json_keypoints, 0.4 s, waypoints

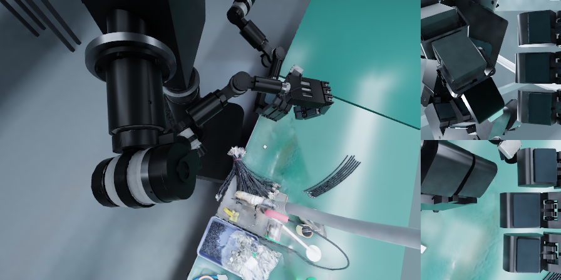R 467 16 198, -12 -2 -99, -85 53 10, 7, tips -111 -71 126, -93 -89 110, -63 -100 115, -41 -119 109. L 456 4 186, 55 -23 81, -60 -78 19, 24, tips -112 70 128, -97 98 125, -74 117 125, -50 134 117. Base. Camera 197 -452 920, -6 31 -95, 98 19 0
{"right": {"points": [481.7, 18.5, 316.7, 478.4, 9.3, 196.3, 455.5, 23.6, 198.9], "thumb": [-110.9, -71.2, 125.9], "index": [-92.8, -89.2, 110.1], "middle": [-62.8, -99.8, 114.5], "ring": [-41.1, -118.7, 109.4]}, "left": {"points": [389.9, 31.5, 89.6, 442.4, -12.9, 190.4, 468.7, 21.2, 182.2], "thumb": [-112.1, 69.5, 127.7], "index": [-96.8, 97.5, 124.7], "middle": [-73.6, 116.7, 125.3], "ring": [-50.2, 133.8, 117.1]}, "base": [0.0, 0.0, 0.000]}

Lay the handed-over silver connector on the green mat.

{"right": {"points": [481.7, 18.6, 316.6, 478.1, 9.7, 196.3, 455.9, 23.4, 198.8], "thumb": [-110.9, -71.1, 126.0], "index": [-92.9, -89.4, 110.3], "middle": [-62.6, -99.6, 114.4], "ring": [-40.9, -118.3, 109.2]}, "left": {"points": [389.4, 27.4, 104.0, 441.8, -16.5, 204.9, 467.6, 16.8, 196.9], "thumb": [-112.4, 69.9, 127.4], "index": [-96.8, 97.5, 124.6], "middle": [-73.6, 116.6, 125.2]}}
